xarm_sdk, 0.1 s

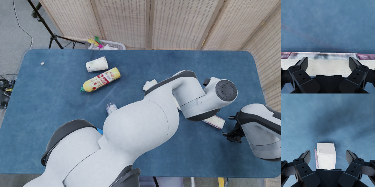R 433 -418 59, 22 28 -93, -91 40 -10, 75. L 525 -286 80, 19 -8 -98, -38 -92 0, 85. Camera 242 -17 877, 37 3 -93, 8 -100 0
right.set_servo_cartesian([433.2, -418.1, 58.9, -174.1, 20.0, -112.0])
right.set_gripper_position(751)
left.set_servo_cartesian([525.4, -286.2, 79.7, 179.9, -11.9, -22.6])
left.set_gripper_position(849)

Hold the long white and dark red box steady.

right.set_servo_cartesian([438.8, -417.4, 44.7, -174.1, 19.8, -111.5])
right.set_gripper_position(753)
left.set_servo_cartesian([540.6, -298.3, 55.4, 179.8, -12.0, -23.7])
